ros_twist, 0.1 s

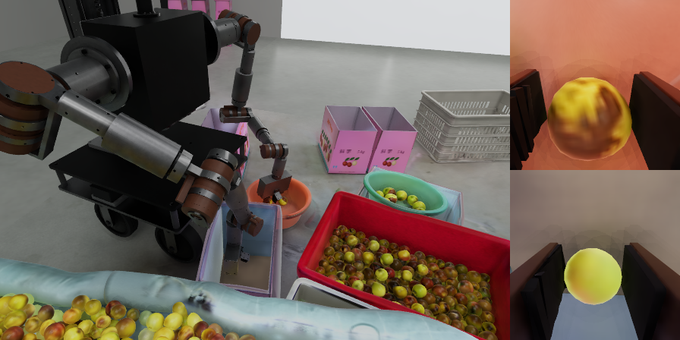R 362 -100 41, -10 9 -99, 34 -93 -12, 32. L 342 282 42, -17 -2 -99, -49 -86 10, 43. Base. Camera 741 -725 952, -35 75 -56, 90 43 0

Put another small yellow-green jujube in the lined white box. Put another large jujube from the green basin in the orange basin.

right_twist: {linear: {x: -0.002, y: -0.001, z: -0.012}, angular: {x: 0.00, y: 0.00, z: 0.00}}
right_gripper: {position: 0.029}
left_twist: {linear: {x: 0.001, y: -0.001, z: -0.009}, angular: {x: 0.00, y: 0.00, z: 0.00}}
left_gripper: {position: 0.040}
cmd_vel: {linear: {x: 0.000, y: 0.000}, angular: {z: 0.00}}
